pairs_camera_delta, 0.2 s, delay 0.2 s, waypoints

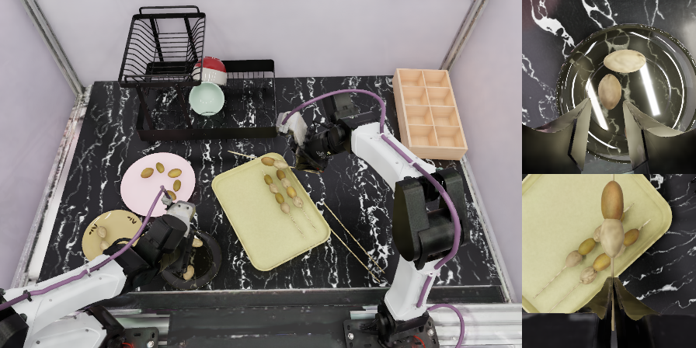R 93 -21 986, -66 23 72, 26 -83 50, 1. L -196 194 966, 17 -8 98, 96 24 -15, 34. Camera 956, -1 -53 -85

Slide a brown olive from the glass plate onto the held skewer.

R: position x=+0 y=+0 z=+1 rotation rx=-0.1 ry=+0.1 rz=+0.0 grip=-1 | L: position x=+4 y=-1 z=+10 rotation rx=+1.9 ry=+0.5 rz=-1.0 grip=+1
